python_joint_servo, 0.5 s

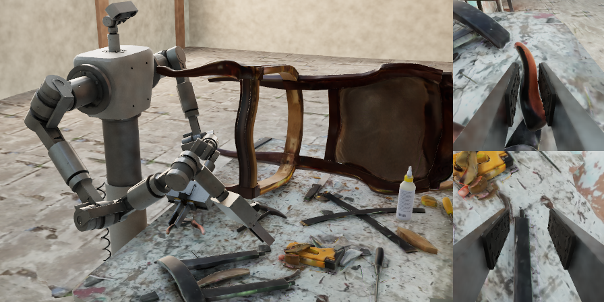R joints 144 -69 -88 -72 33 89 -50, 711 -420 163, 63 23 -74, 61 -74 29, 38. L joints -114 -107 160 -75 -50 43 40, 349 -259 64, -12 -88 -46, -99 15 -4, 18. Camera 1027 -1615 874, -32 88 -34, 94 34 0
right.servo_j([2.512, -1.203, -1.528, -1.250, 0.579, 1.553, -0.873])
right.gripper.move(0.038)
left.servo_j([-1.981, -1.867, 2.797, -1.314, -0.868, 0.753, 0.697])
left.gripper.move(0.018)

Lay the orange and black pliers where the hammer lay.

left.servo_j([-1.986, -1.918, 2.824, -1.242, -0.826, 0.708, 0.707])
left.gripper.move(0.000)
